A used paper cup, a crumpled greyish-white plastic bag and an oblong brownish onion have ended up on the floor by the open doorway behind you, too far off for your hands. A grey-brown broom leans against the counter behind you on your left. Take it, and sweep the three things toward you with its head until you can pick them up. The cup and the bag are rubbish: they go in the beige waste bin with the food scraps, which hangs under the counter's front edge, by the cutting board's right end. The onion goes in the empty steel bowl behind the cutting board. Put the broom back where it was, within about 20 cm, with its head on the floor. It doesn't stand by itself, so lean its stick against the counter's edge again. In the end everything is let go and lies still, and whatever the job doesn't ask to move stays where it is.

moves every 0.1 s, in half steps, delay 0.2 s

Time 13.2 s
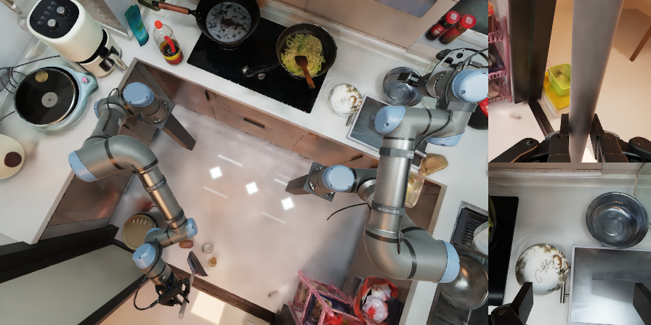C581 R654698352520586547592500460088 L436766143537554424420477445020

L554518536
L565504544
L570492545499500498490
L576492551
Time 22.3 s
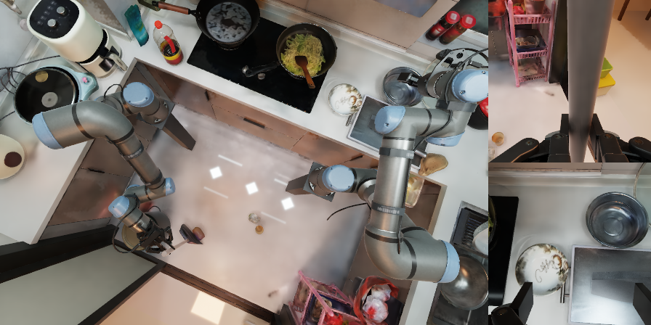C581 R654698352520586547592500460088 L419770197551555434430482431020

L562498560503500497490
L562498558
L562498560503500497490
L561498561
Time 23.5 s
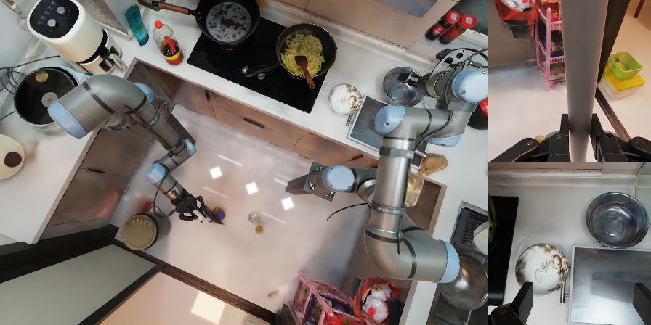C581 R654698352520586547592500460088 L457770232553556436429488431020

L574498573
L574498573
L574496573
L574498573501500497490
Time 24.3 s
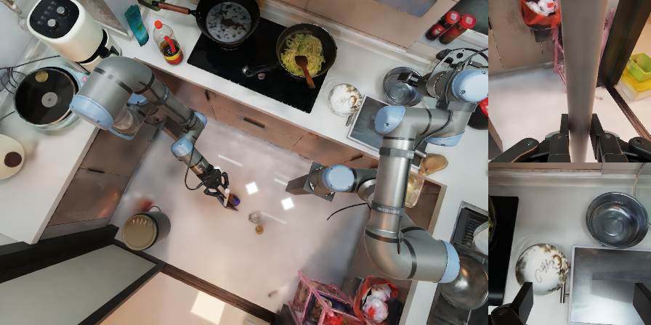C581 R654698352520586547592500460088 L483769257554555437429490431020

L560500559502500499490
L556498554
L544496544
L534496534
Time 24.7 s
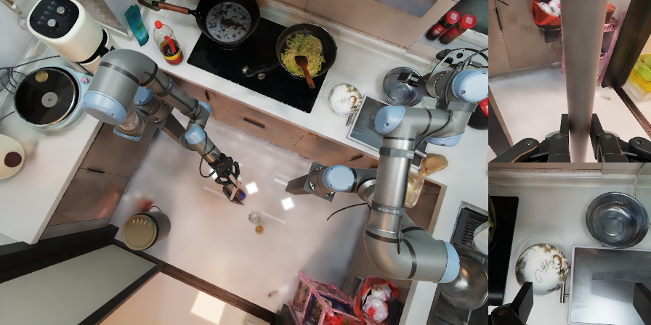C581 R654698352520586547592500460088 L494770268554555437429491430020

L521498522
L516498515
L507498508
L504500505
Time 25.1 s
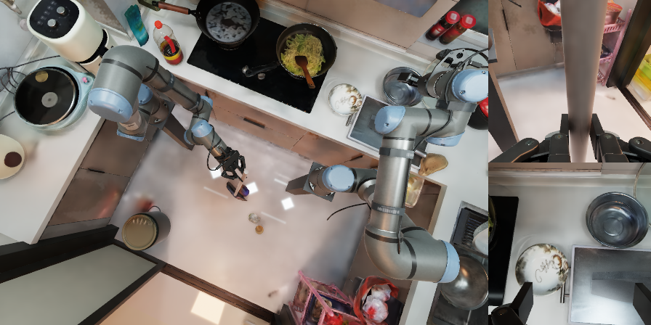C581 R654698352520586547592500460088 L499769273555555437429491430020

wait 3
R508504497498504501500 L497498499
R514510493498506501500 L497496499
R532524482497516503500 L494492496498500501490
R544532475496522506500 L491488493497500503490
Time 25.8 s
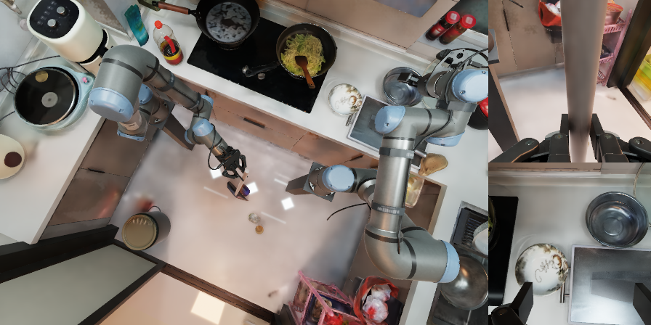C581 R655699352521586546591500459088 L499769273555555437429491430020

R563548462493534509500 L483480487495500504490
R575556454491540510500 L477472485496500506490
R585568441490546512500 L463456480495500504490
R589572435490548512500 L451444477496502506490
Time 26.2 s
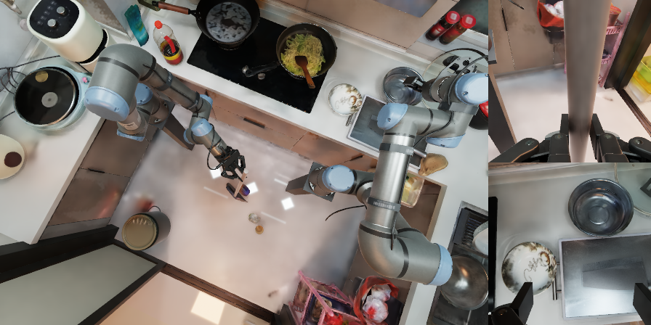C581 R665706346525589538582502442088 L497766272554555436429488430020

R590576425490550514500 L430436472
R588574421490552514500 L417434471499504503490
R584574414493552515500 L390438461499510498490
R578574412493552515500 L378440457501514497490
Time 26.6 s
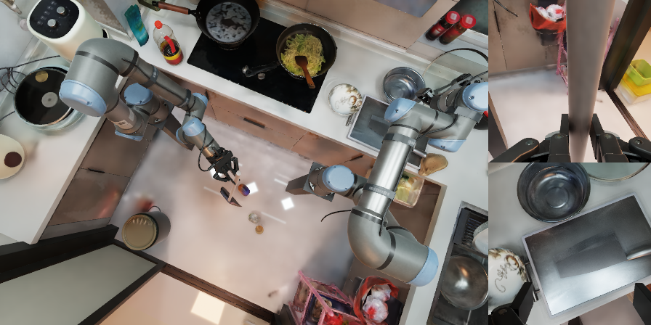C581 R681719332527593524560504420088 L486755267552555434429485432020

R572576406493552515500 L358458450502518495490
R569574403494552517500 L349468449504520494490
R562576396495550517500 L336490447505526492490
R559574393497550516500 L331500445505528492490
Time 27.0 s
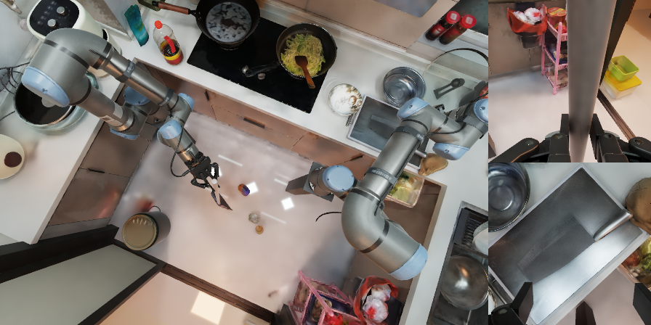C581 R695733316523597511530504405088 L462747259546555430421488439020

R551574388497550516500 L324512449505530492490
R548574387498552518500 L323512454505530492490
R540574381498552518500 L321514463505530492490
R535574381498552518500 L320516468505530490490
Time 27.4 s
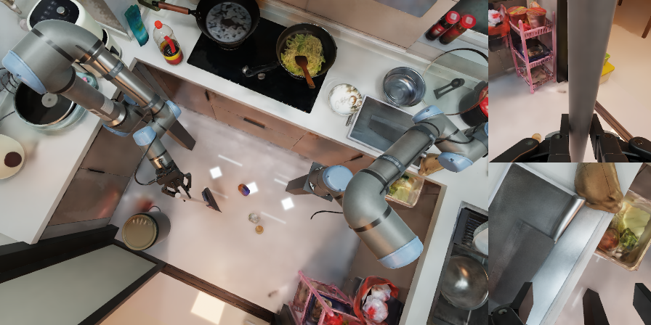C581 R705746295516599503497504400088 L430747249535555424411494454020

R528570383499548515500 L321516476503528490490
R523568389501546515500 L323518482503528490490
R516554409502538512500 L340518488502524493490
R511546424502532512500 L357518493502522493490
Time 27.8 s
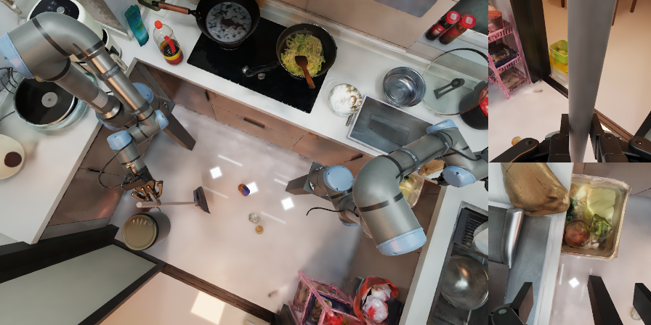C581 R711759274506600499466501406088 L398750244525555420404501471020

R507526450502520506500 L388512496502516495490
R505518466501514504500 L406512498502514495490
R502508487 L438506499501510497490
R500506494 L457506499499508498490
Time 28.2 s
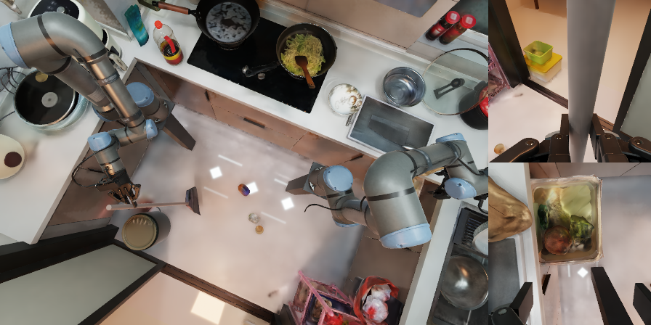C581 R712765263500600500452500413088 L374753243517555418401506484020

L483500500
L491500499
hold
hold
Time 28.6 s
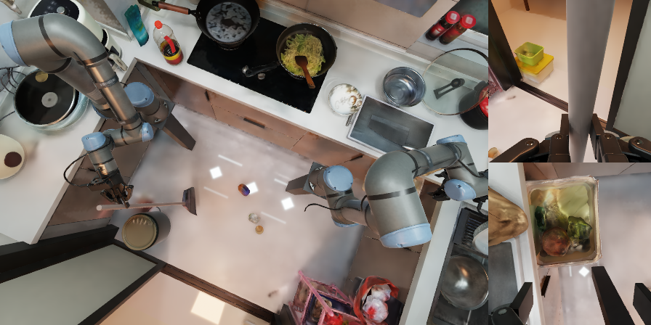C581 R712766263500600500451500413088 L370753243515555418401506486020

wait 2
R498510488500504500500 L491502503
R493520475500510500500 L481504507499504498490
R483548440500524500500 L459508515501508497490
R474568418500534500500 L444510521501514496490
R462592390500546500500 L419514534502518493490
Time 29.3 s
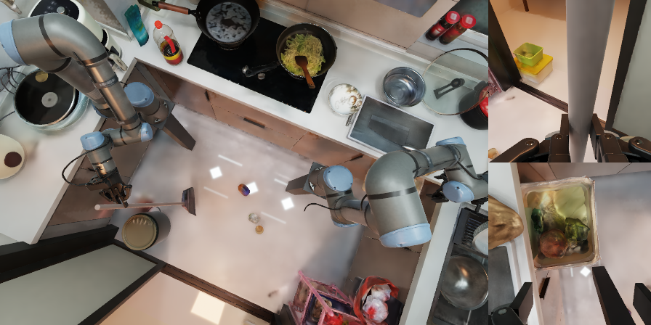C581 R711769258500600500446500416088 L367754244514555417401507488020

R455600382500550500500 L405516543499522492490
R444606376499554503500 L383524558501528491490
R438606378499554503500 L371526566499530492490
R430608383498554501500 L364530577500532489490
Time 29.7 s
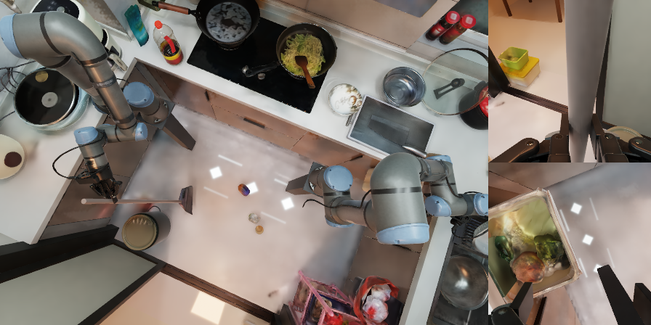C581 R704787237500600500423500436088 L350757251505554416401511502020

R424608385500554500500 L364530584498532490490
R419606389500552500500 L370532586498532490490
R416606388500550500500 L371532585498530490490
R410604394500548500500 L378532581499524492490
